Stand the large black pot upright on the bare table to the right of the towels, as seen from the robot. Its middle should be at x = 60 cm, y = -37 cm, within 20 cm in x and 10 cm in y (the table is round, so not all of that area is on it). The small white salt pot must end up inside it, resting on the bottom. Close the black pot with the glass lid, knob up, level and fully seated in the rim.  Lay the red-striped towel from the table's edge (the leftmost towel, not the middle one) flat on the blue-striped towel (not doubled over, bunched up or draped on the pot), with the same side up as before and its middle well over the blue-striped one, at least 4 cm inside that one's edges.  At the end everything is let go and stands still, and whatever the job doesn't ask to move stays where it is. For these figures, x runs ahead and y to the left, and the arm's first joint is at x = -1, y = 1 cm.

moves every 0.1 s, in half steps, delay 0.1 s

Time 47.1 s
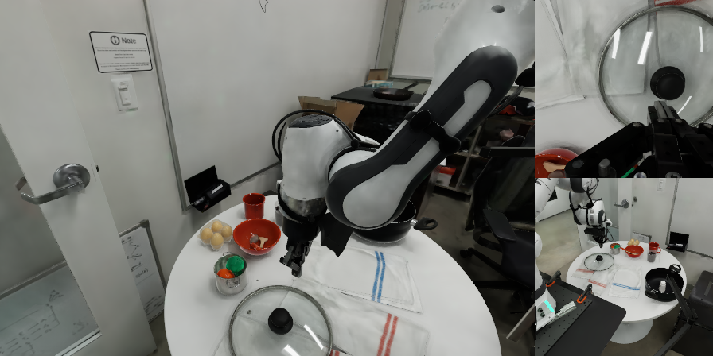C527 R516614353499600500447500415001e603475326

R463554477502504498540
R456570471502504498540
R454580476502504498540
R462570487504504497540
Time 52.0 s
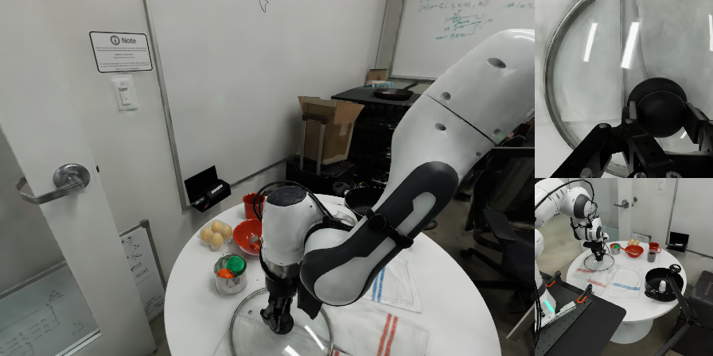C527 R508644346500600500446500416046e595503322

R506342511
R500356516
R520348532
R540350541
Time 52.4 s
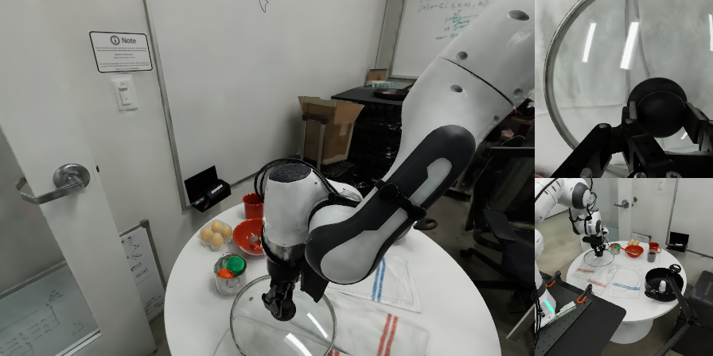C527 R509631348499600501445501416046e597492323

R557374553
R564392560496500497490
R567410564
R546430544
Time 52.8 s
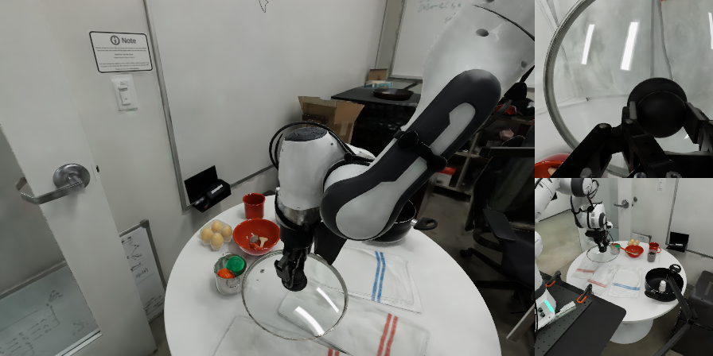C527 R517618357500600502442502418046e602479326

R542444543496496499490
R540452545
R543456555496496503490
R531458548
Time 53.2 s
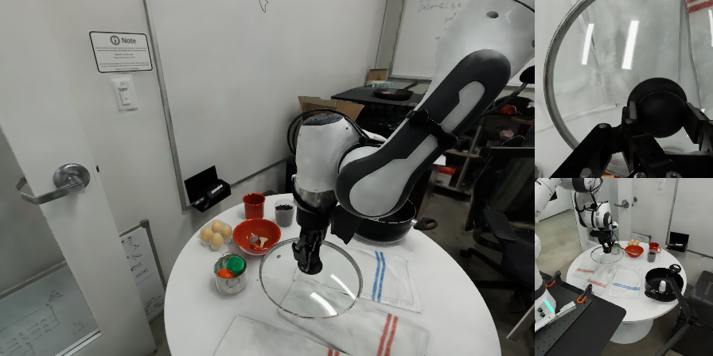C527 R526616364502600501441502420046e607474330

R532458556499496504490
R530458561499496506490
R533458568499498506490
R524458557499496506490
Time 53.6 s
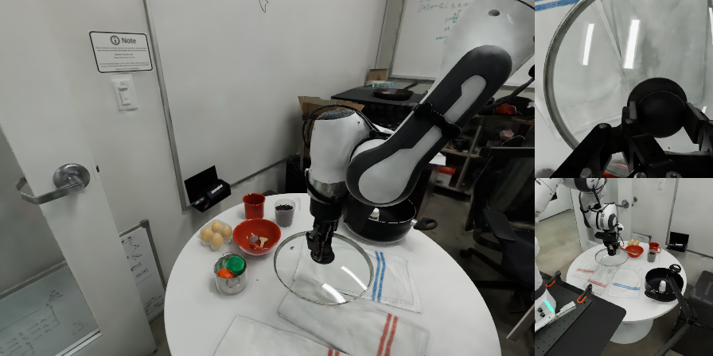C527 R535615372503600500439502421046e611472334

R526460561501496506490
R529460565501496506490
R533460570501496506490
R524460561501496506490
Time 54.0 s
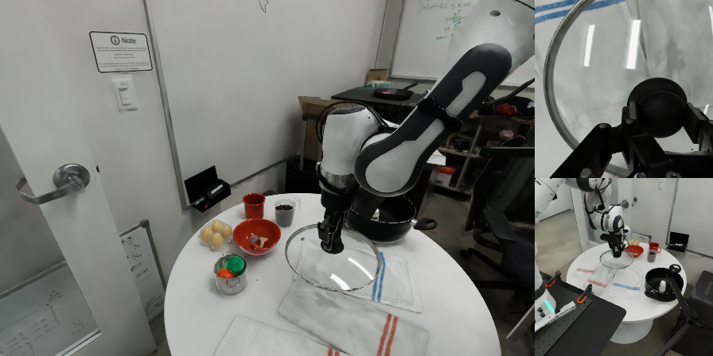C527 R543615381503600500437502422046e615471338

R527460567501496506490
R529460569501496506490
R534462576501496506490
R522462564501496506490
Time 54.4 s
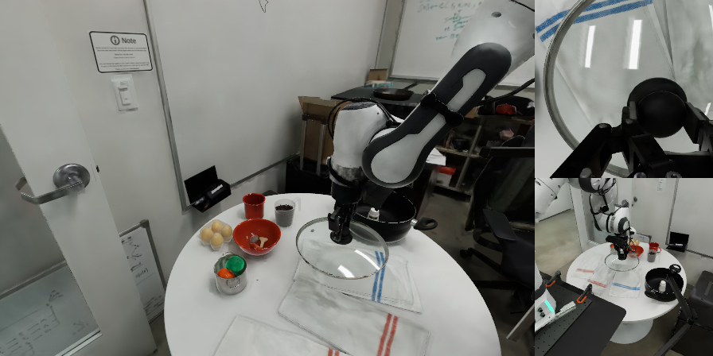C527 R551615390503600500436502424046e619470341

R525462567501496506490
R527462571501498506490
R532462578501498506490
R521462568501496506490
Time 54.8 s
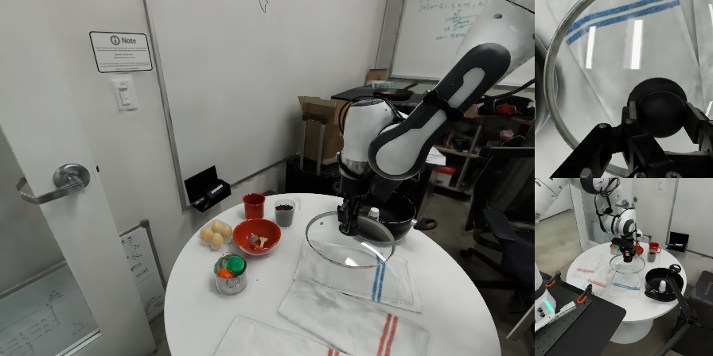C527 R559615398503600500434502425046e623470345

R524462574501496508490
R524462578501496508490
R529462587501498508490
R518464576503496506490
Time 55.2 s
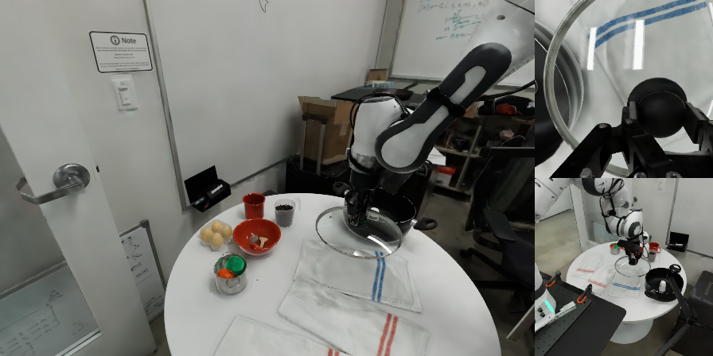C527 R567615406503600499432502426046e628470348

R519464582503496506490
R521468584501498506490
R526468591
R517472581
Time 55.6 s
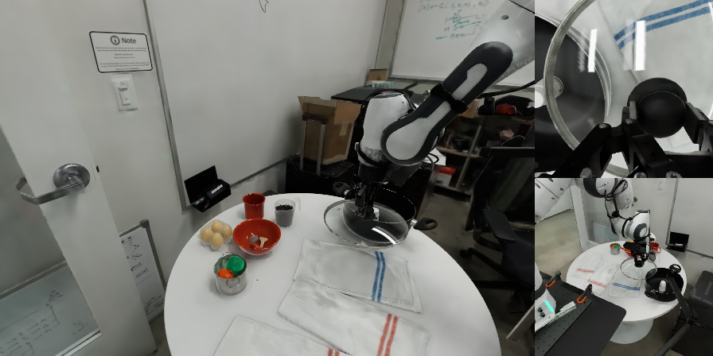C527 R575614415502600500431502428046e632470350

R523476584501496504490
R525480585498498502490
R530482591
R519480580
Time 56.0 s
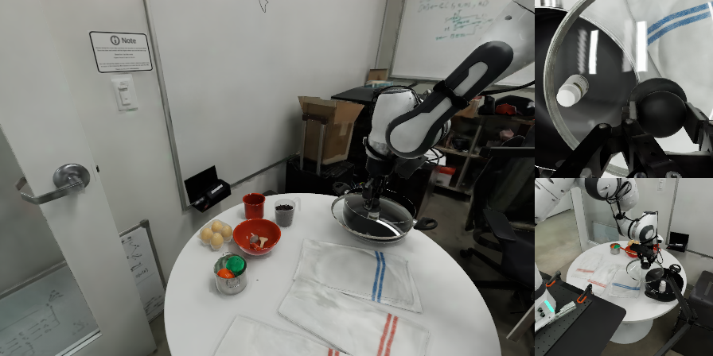C527 R583613423502600501429502429046e636471353

R521480586499496504490
R524480590
R528480593499496504490
R521482584
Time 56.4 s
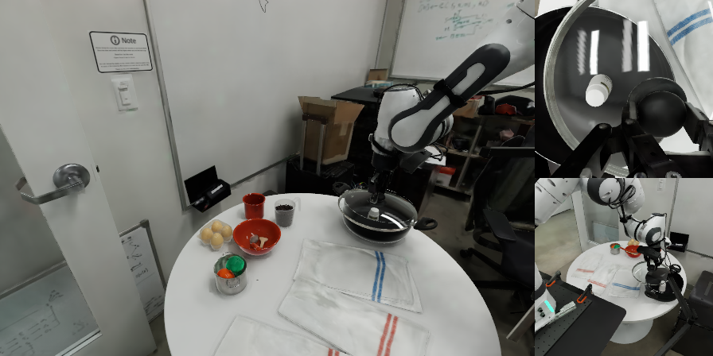C527 R590613432502600501428502430046e639474356

R518482578499496504490
R511482571499494504490
R507480566499494504490
R504480562499494504490
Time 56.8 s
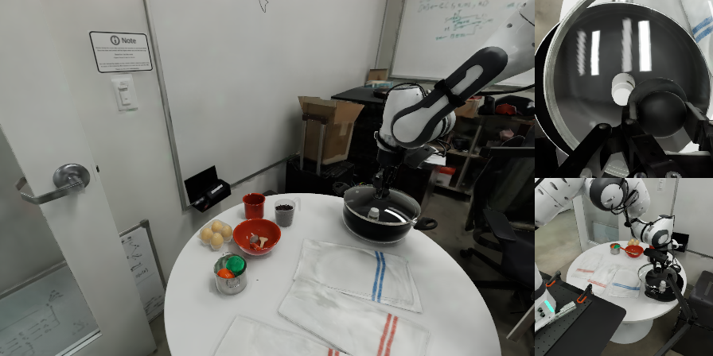C527 R597613440502600501428502431046e643477358

R501478556499494504490
R497478551499494504490
R496478547497494504490
R494478545497494504490
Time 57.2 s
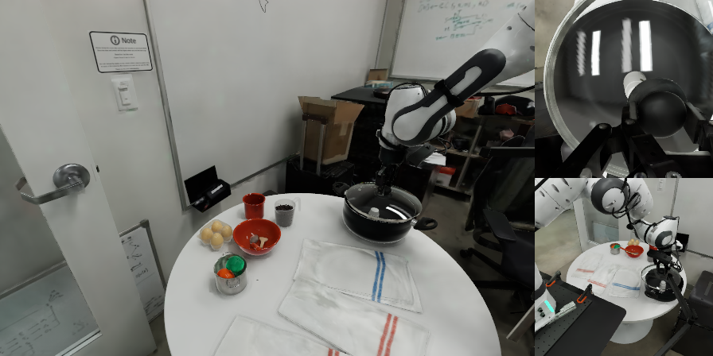C527 R600614444502600501427503431046e644479359

R494478545499494504490
R494478545499492504490
R491478541499492504490
R489478538499494504490
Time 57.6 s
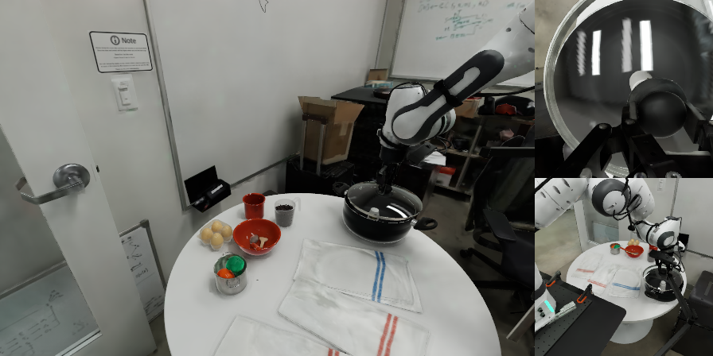C527 R602614446502600501427502431046e645480360

R486476534499494504490
R486476530499494504490
R486476528499494504490
R486476528499494504490
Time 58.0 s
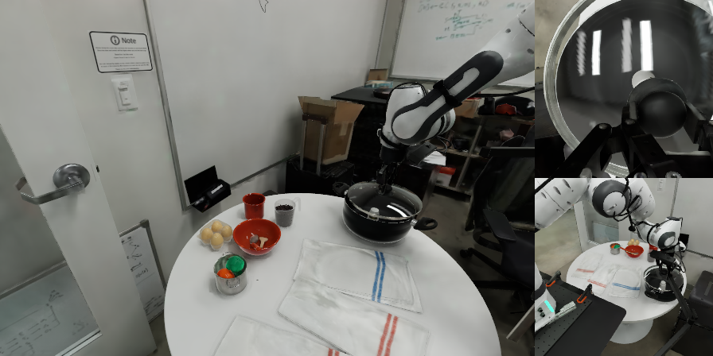C527 R602614447502600501428502431046e645481360

R484476528499494504490
R485478526
R486484520
R494492513
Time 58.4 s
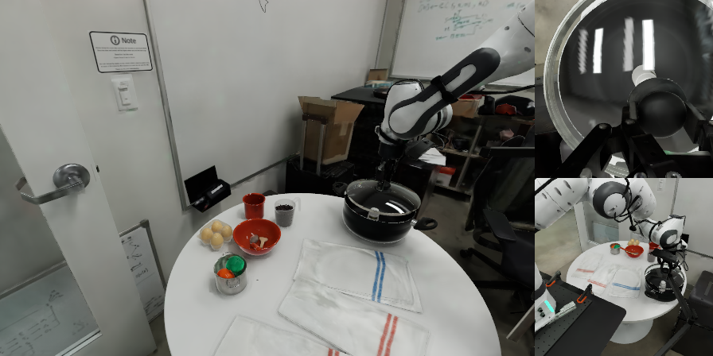C527 R601611449501600500429501429046e645481361

R499500504
hold
hold
hold
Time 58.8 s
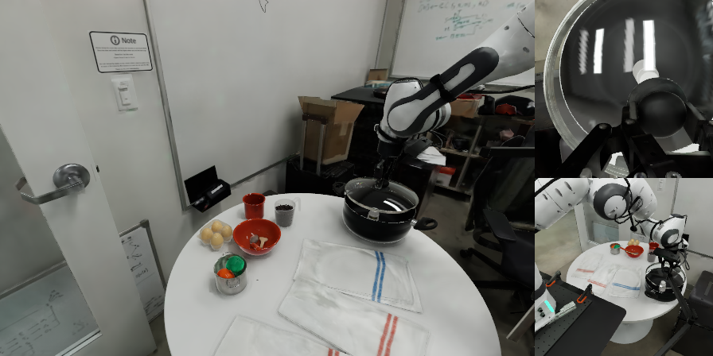C527 R600611450500600500429500429046e645482361

hold
R500496500
R500496500
R500496500
R502514500
R504528499
R504530499
R504538501
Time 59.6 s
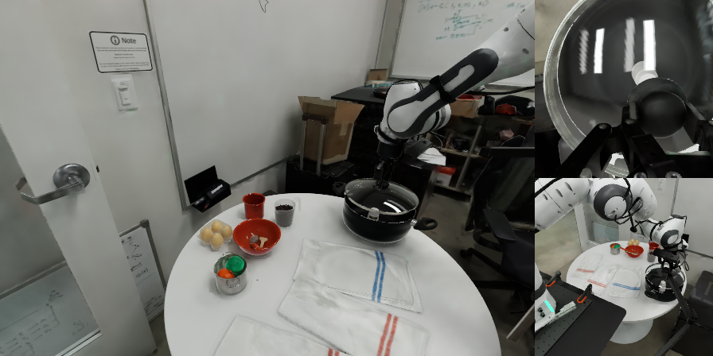C527 R600612450500600499429500429046e645483361

R503538508
R501536510
R500532512
R500524514
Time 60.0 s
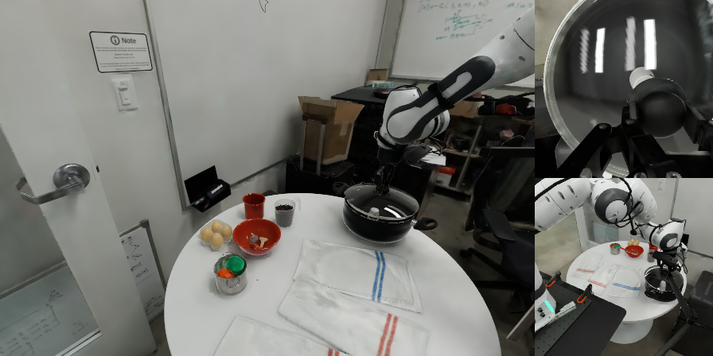C527 R601617448501600498429499429046e645486362

R500522514
R502522514
R502526512
R502526512
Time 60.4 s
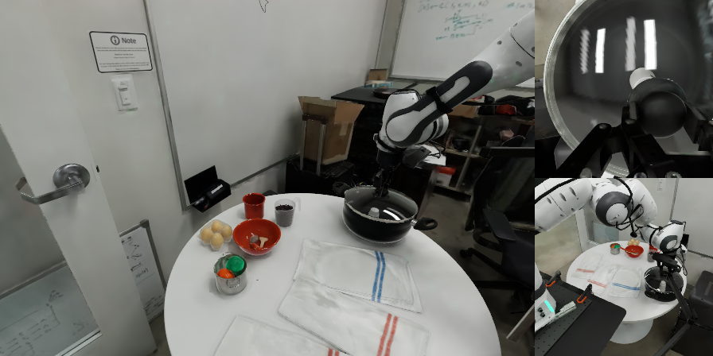C527 R601619449500600498429499430046e645488362

R502522512
R499520510
R501518510
R499516508
